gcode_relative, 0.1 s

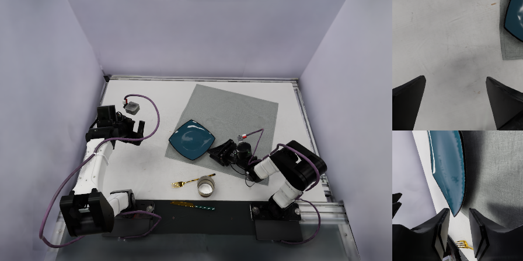R 253 -45 45, 61 66 -44, -25 -38 -89, 26. L 282 301 159, 63 -23 -75, -32 -95 2, 82. Camera -178 33 962, 52 0 -86, 1 -100 1

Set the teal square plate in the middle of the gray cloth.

T1 G91 G1 X0.5 Y0.4 Z-2.5 A0.0 B0.0 C-0.1 S26.2
